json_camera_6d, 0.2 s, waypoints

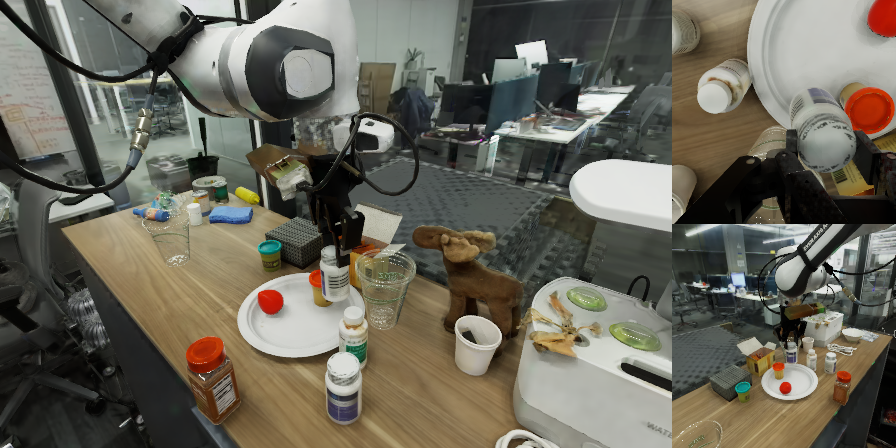R 0 47 544, 6 90 44, -47 -36 80, 39. Camera 423, -2 -89 -45
{"arm": {"position": [0.000, 0.047, 0.544], "rotation": [-0.878, 0.255, -0.404, -0.474, -0.364, 0.801], "gripper": 0.039}}

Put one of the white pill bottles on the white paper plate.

{"arm": {"position": [-0.008, 0.043, 0.544], "rotation": [-0.887, 0.225, -0.403, -0.461, -0.390, 0.797], "gripper": 0.000}}
